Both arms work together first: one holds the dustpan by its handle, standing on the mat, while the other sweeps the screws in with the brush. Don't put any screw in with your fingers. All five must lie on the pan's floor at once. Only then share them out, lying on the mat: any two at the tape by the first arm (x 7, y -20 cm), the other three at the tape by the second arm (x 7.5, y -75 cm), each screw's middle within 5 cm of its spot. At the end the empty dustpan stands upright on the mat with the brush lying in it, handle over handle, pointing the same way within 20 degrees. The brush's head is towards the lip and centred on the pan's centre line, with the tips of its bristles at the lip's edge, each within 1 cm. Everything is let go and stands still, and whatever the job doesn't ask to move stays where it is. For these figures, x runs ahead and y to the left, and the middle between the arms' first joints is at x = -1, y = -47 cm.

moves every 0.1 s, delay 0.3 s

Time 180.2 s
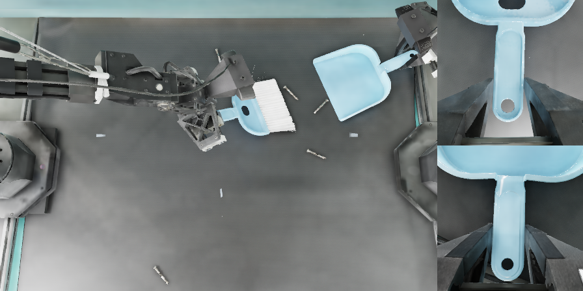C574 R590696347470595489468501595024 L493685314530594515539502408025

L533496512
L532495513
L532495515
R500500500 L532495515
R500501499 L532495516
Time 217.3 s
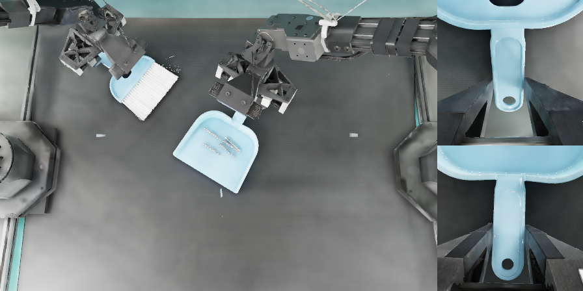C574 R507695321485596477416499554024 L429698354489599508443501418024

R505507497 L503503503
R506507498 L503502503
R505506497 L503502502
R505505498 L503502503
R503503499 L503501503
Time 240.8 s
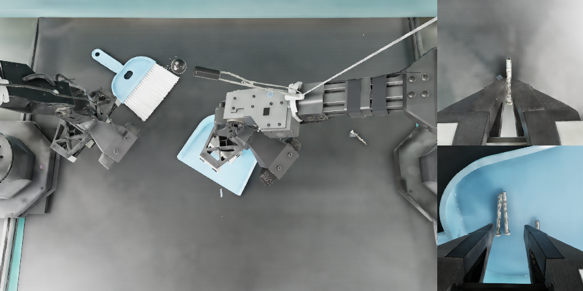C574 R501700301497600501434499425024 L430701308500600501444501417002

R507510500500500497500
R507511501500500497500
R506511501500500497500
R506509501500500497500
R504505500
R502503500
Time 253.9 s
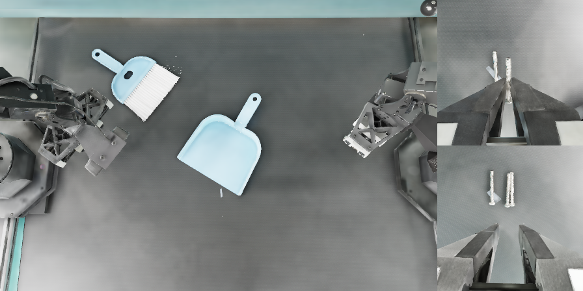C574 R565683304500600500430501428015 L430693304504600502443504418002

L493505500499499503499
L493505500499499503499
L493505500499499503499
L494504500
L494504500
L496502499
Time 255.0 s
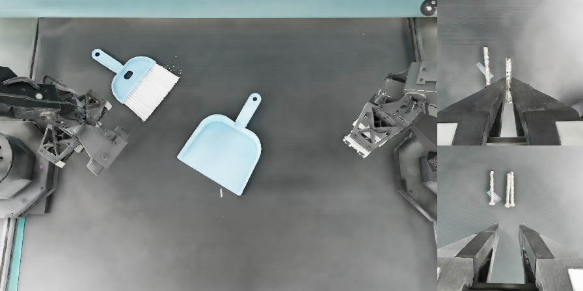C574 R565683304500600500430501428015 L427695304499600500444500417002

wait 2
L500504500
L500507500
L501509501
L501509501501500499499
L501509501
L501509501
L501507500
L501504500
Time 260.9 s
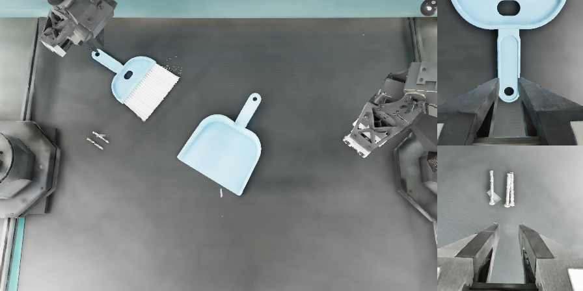C574 R565683304500600500430501428015 L431685353522596486444500417014

L500511499502500498528
L499521499505500497528
L497521497504500498517
L496522495
L496522495498499501500
L496524494496499502500
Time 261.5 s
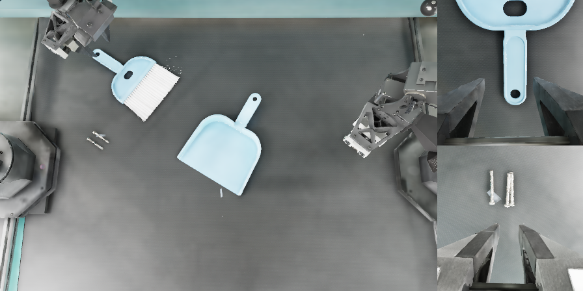C574 R565683304500600500430501428015 L432688354525596491444507418041

L495521493496500502500
L496518493496500503500
L495517494496500503500
L496517493495500503500
L497516494495500503500
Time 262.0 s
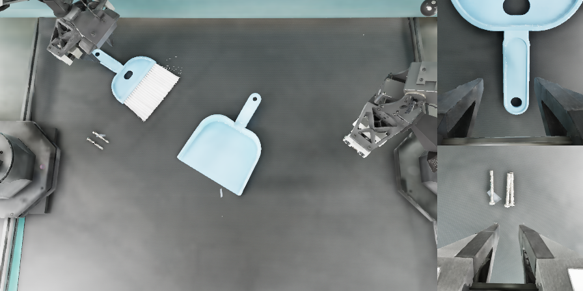C574 R565683304500600500430501428015 L432694354525596491444507417042

L498515495496500502500
L498513496496500502500
L498509497
L498506498
L498504498
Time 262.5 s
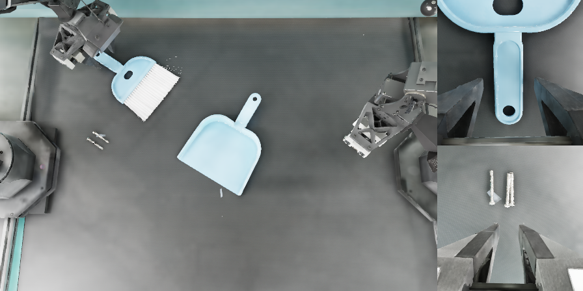C574 R565683304500600500430501428015 L431698353523596486444501417042

L498504498
L499503499
L499502499
hold
hold
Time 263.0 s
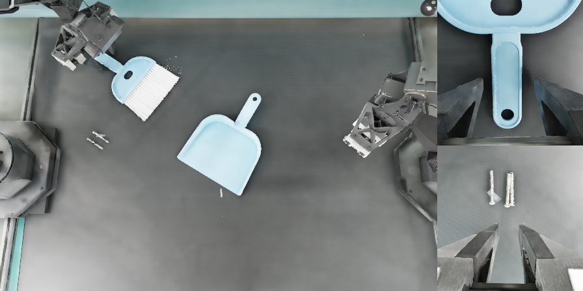C574 R565683304500600500430501428015 L431699353522596485444500417042

hold
L500500500500500500460
L500500500500500500460
L500501500500500500472
L500500500500500500476
L500500500500500500476
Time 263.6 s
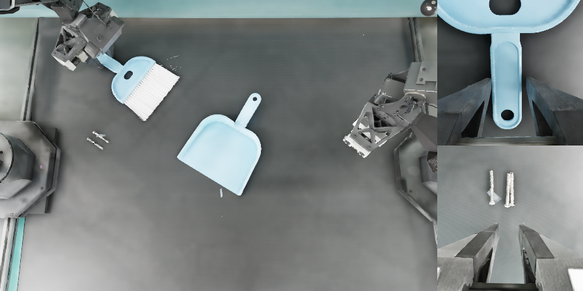C574 R565683304500600500430501428015 L431699353522596484444499417026

L500500499500500500476
L500489500
L500478500
L507462501501504500490
L513450502503508500490
L525461500503516501490
L535476498504521501490
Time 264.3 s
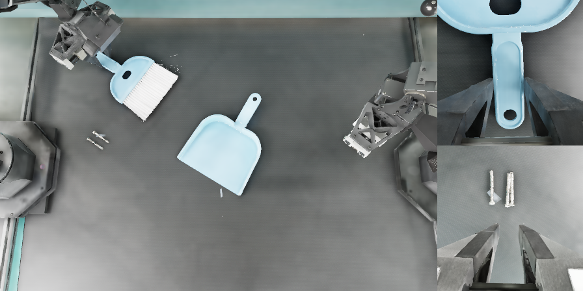C574 R565683304500600500430501428015 L430696352521596483443498418024

L541487496504524502490
L542493494503525502490
L543494493503525502490
L543494491503524501490
L543494489503523501490
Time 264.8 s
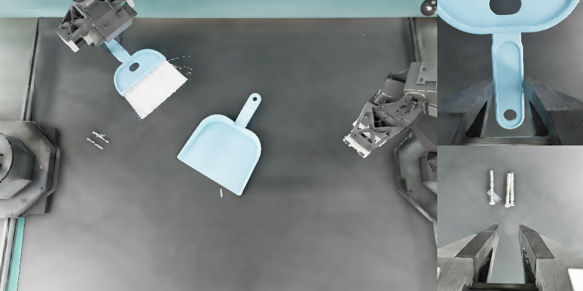C574 R565683304500600500430501428015 L442684352514597482423499436024

L543495488503523501490
L543494486504522500490
L542493485504521500490
L541493483503521500490
L541493482503521500490
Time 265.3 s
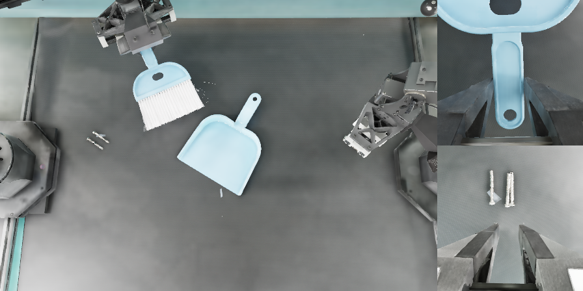C574 R565683304500600500430501428015 L459683349505598483406499465024

L541493480503521499490
L540492479504520499490
L539493477503520499490
L539492476503519499490
L538492475503519498490
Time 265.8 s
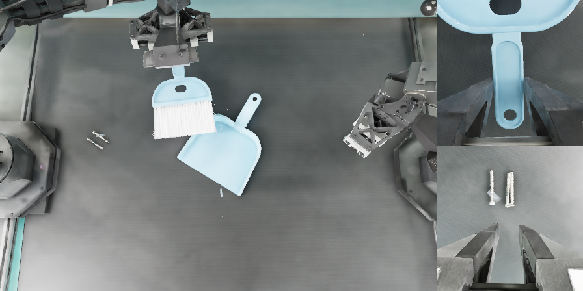C574 R565683304500600500430501428015 L473682343500599485400499491024

L538492474504519498490
L537491473504519498490
L536491471503519498490
L533491472503517498490
L529490475502515498490
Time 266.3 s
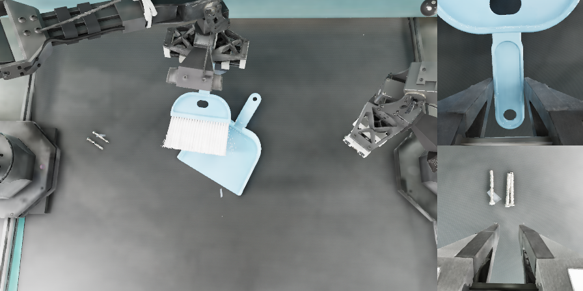C574 R565683304500600500430501428015 L490682333496599490402498521024

L524490478502513498490
L515491486502508498490
L513491488502506497490
L512492488501506498490
L512492488501507498490
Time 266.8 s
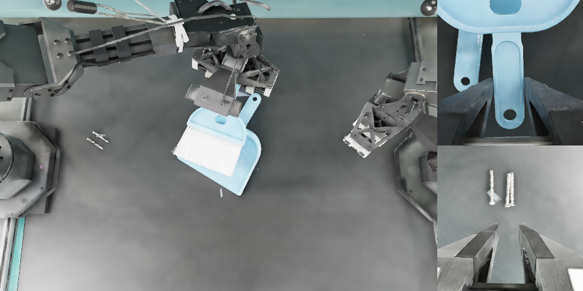C574 R565683304500600500430501428015 L500681325495600493408498539024

L511491487501507498490
L510490488501506498490
L510490489501505497490
L510490489501505498490
L510491489502505498490
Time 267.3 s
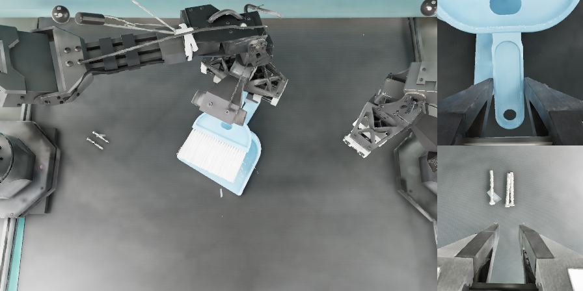C574 R565683304500600500430501428015 L503681322495600494410498544024

L507491491501504498490
L505491492501503498490
L504491495501502498490
L503492496
L503491495501502498490
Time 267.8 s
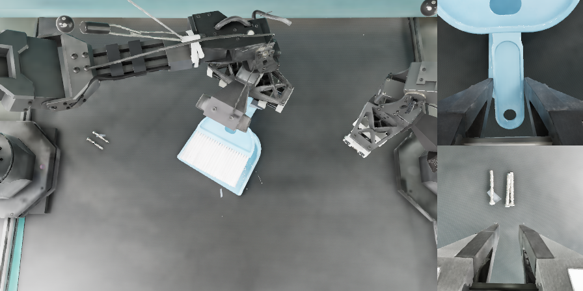C574 R565683304500600500430501428015 L506681320495600495412498548024

L503491495501502498490
L503491496
L502492497
L501493499
L501494500
L501494500
L500497500
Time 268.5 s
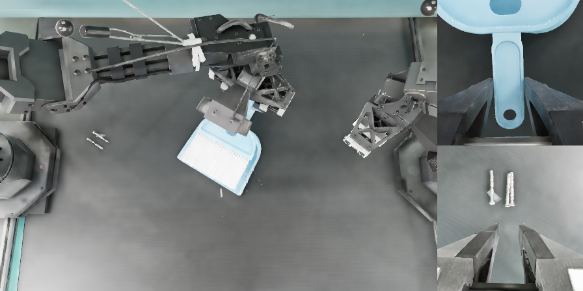C574 R565683304500600500430501428015 L506680319495600495413498550024

L500497501
hold
hold
hold
hold
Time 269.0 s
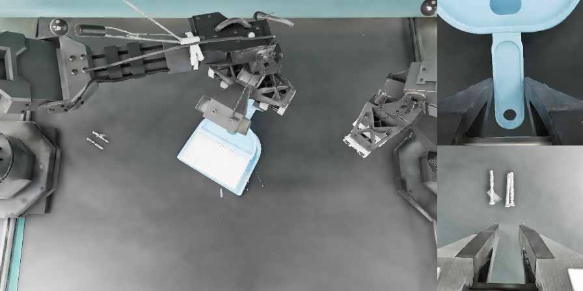C574 R565683304500600500430501428015 L506679319496600496413499550024

L501509500500501500490
L501517500500503501490
L500518499
L498523500
L496526498499501503490
L496528499499501504490
L495526498499500504490
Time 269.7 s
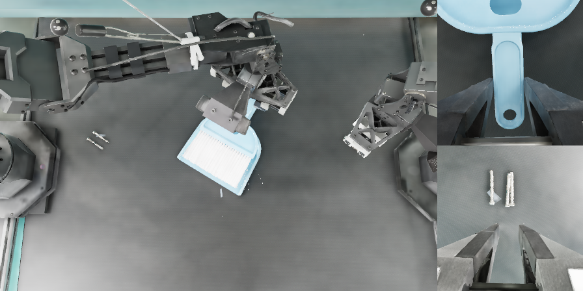C574 R565683304500600500430501428015 L508680319499600497415501552024

L495526498499500504490
L495525499499500504490
L495525498499500504490
L495525498499500504490
L494522498499500504490
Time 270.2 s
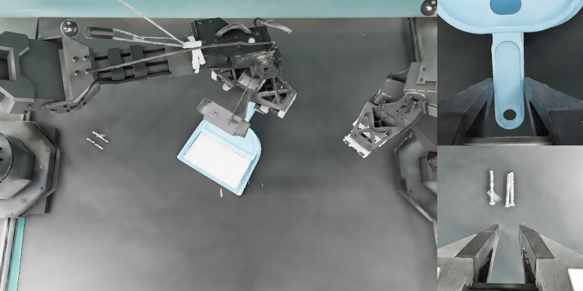C574 R565683304500600500430501428015 L508683320499600497415501553024

L494519498499500504490
L494517498499500504490
L494517498499500504490
L494517498499500504490
L494516498499500504490
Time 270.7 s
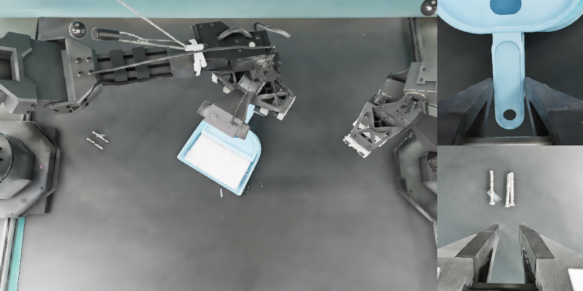C574 R565683304500600500430501428015 L508686320499600497415501553024

L495513499499500503490
L498508499
L499503500
hold
hold
hold
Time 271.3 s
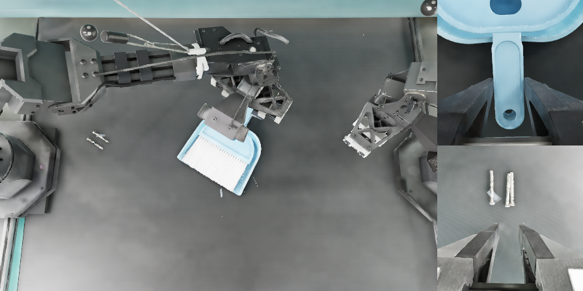C574 R565683304500600500430501428015 L507690319496600496415499553024

L500500500500500500514
L500500499500500500514
L500500500500500500512
hold
hold
hold
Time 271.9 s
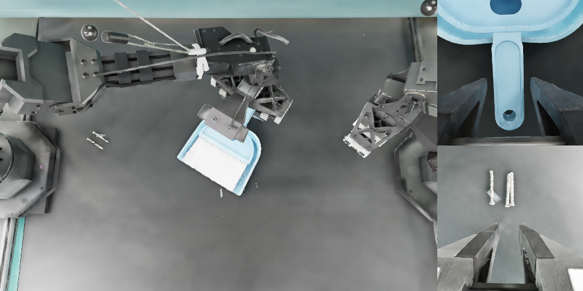C574 R565683304500600500430501428015 L507690319496600496415499553036

hold
L495481499501500498500
L489463497501500495500
L481456496501500495500
L474459495501500497500
L468471494500500500500
L467474493500500501500
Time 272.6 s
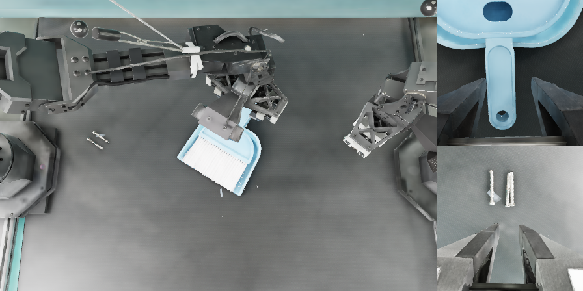C574 R565683304500600500430501428015 L504686318496600496415499553037

L469476493
L473479494
L478482496
L486488497
L489489499
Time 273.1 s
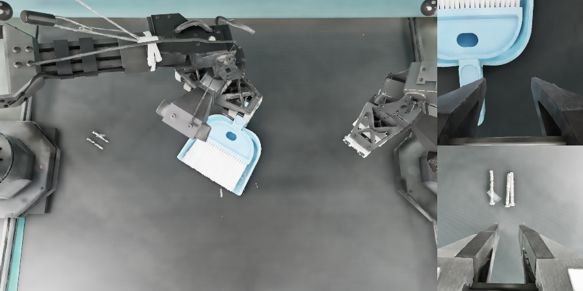C574 R565683304500600500430501428015 L489675315495600496415498553037

L490490499
L490489499
L491491499
L492491500
L492492499
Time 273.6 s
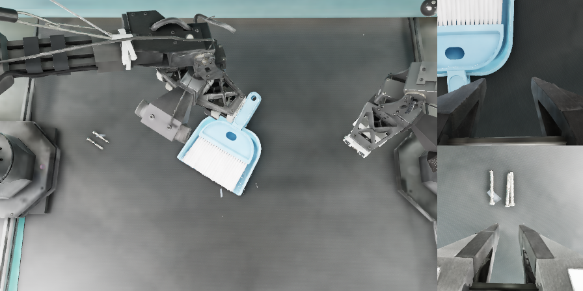C574 R565683304500600500430501428015 L484672314495600496415498553037

L492493500
L493493499
L496494500
L499496502
L500497501
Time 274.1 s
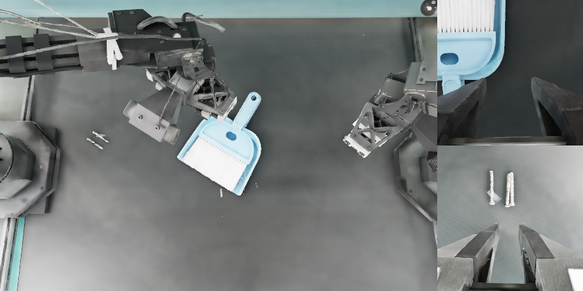C574 R565683304500600500430501428015 L480670313495600496415498553037

L500497502
L500497501
L500498501
hold
hold
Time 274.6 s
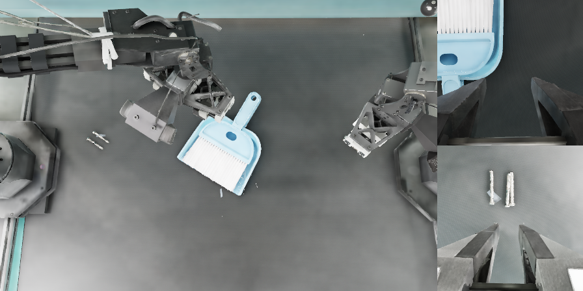C574 R565683304500600500430501428015 L480669313496600496415499553037

hold
hold
hold
hold
hold
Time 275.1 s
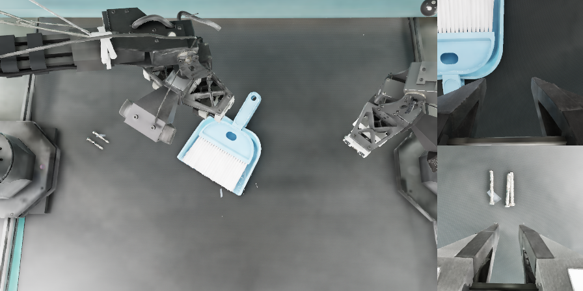C574 R565683304500600500430501428015 L480668313496600496415499553037

hold
hold
hold
hold
hold
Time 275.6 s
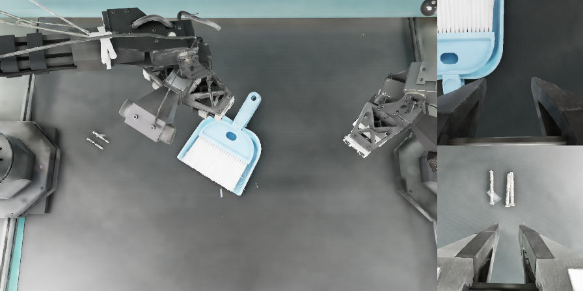C574 R565683304500600500430501428015 L480668313496600496415499553037

hold
hold
hold
hold
hold
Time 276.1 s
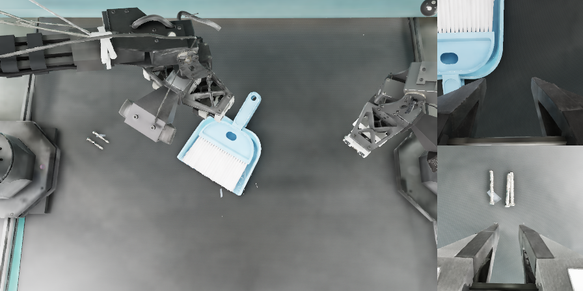C574 R565683304500600500430501428015 L480668313496600496415499553037

done
